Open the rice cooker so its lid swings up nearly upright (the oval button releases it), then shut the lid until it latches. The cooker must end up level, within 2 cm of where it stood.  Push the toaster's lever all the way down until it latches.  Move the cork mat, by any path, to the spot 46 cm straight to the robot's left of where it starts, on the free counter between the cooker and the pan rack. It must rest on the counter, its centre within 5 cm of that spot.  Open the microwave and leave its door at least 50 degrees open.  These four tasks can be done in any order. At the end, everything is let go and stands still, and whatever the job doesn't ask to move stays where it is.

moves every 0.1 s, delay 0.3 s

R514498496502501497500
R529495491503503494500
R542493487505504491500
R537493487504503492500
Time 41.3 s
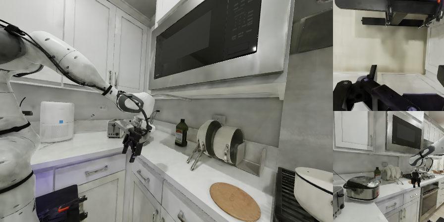C501 R453567386474596488431490571087e371462338

R540492486504503491500
R544491486504503490500
R550490485505503489500
R539492488503502492500
R541492487503502492500
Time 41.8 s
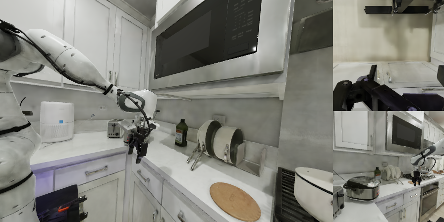C501 R465565382484599496434492575087e372462337

R544492487503502491500
R551492486504503490500
R540494488503502492500
R542493488504502492500
R544492489505502491500
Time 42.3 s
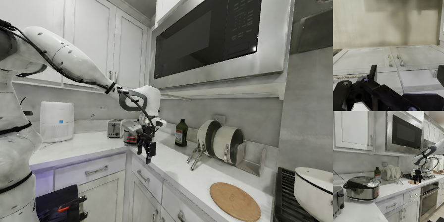C501 R479563378495600502438495578087e373462337

R550491488506503490500
R540493490504502493500
R541493489504503492500
R545492490505503491500
R550491489506504490500
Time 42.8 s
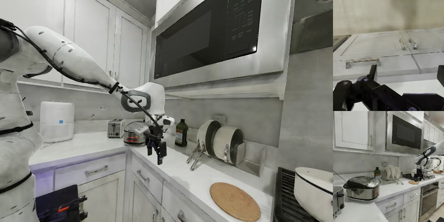C501 R491561373505600506440498580087e376462338

R540493490505502492500
R542493489504502492500
R545492489505503491500
R551490487506503490500
R541493489504502492500
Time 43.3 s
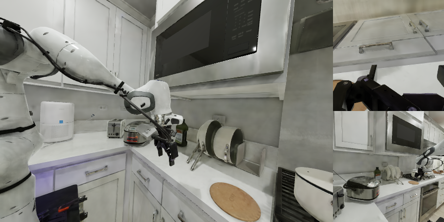C501 R505558369516598512445499583087e381462339

R543493487503503492500
R546492488504503491500
R552490487505503489500
R542492489503502492500
R543493487503503492500
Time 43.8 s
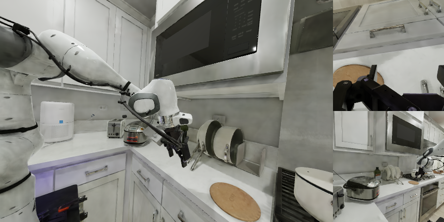C501 R519555365527595517449499586087e386463342

R547492487504503491500
R550491486504503489500
R542493487503502491500
R539494488502502492500
R535494490502502493500
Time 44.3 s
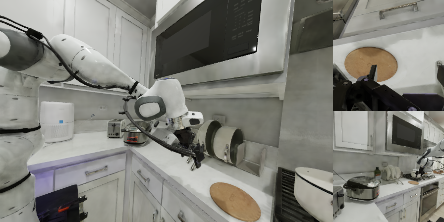C501 R532553361538590521453499588087e393465344

R533493491502502493500
R530493492501501494500
R526494493501501495500
R523495495501501495500
R521495496501500495500
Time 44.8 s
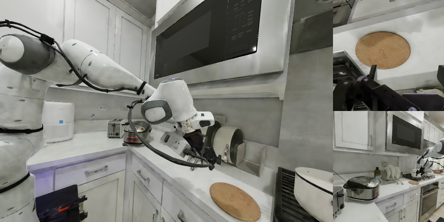C501 R541552357544587523456499590087e398467346

R520496496500500495500
R519495496500500496500
R519495496500500496500
R516496497500500496500
R513496498500500497500
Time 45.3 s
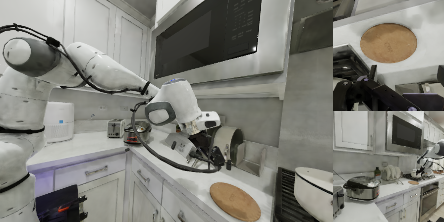C501 R547551356548585523458499591087e401468348

R510497499
R509497500
R509497500
R509497500
R508498500
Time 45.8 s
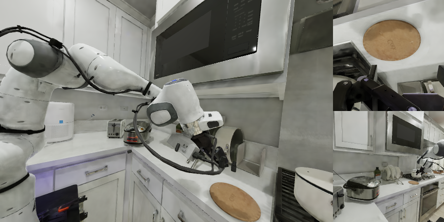C501 R549550355549584523458499591087e403469348

R505499499
R503500500
R501500500
hold
hold
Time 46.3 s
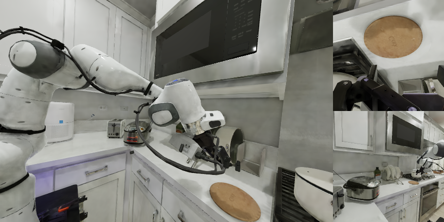C501 R551550355550583523458500591087e404470348

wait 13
R512506503501502498500
R525514506501505496500
R536522508501507495500
R533522506500506496500
R539524507499506496500
R544523507499507495500
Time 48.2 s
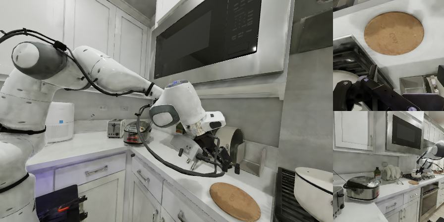C501 R554551356554581523461499592087e406471350

R549523508500508494500
R540519506500507496500
R542521507501507496500
R545521507501508495500
R550522509502509494500
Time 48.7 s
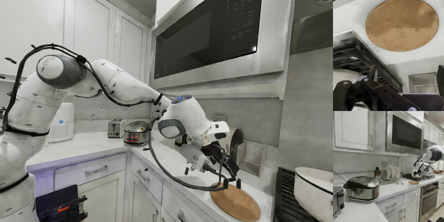C501 R566559359560578519468502595087e416478355

R541518508502508495500
R543521509502508495500
R545521510502509494500
R550522511502509493500
R542518509501507495500
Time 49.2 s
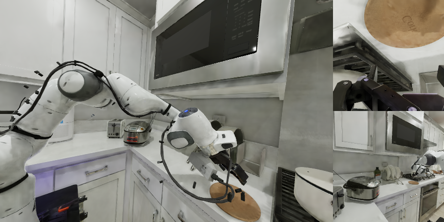C501 R577566361565575515475503597087e425487358

R544520510501507494500
R546521509501508494500
R551522510501509493500
R542518508500507494500
R541522510499506494500
